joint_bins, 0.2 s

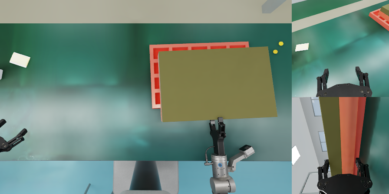R joints -43 10 2 -85 98 6 47, 278 -290 63, 100 5 0, 0 0 -100, 72. L joints 46 18 -60 -119 -13 28 -69, 251 436 198, 74 -30 -60, -38 -93 0, 72. Camera 293 -3 735, 11 0 -99, 1 -100 0

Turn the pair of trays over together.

135 128 127 128 128 128 122 255 128 128 128 128 128 128 128 255
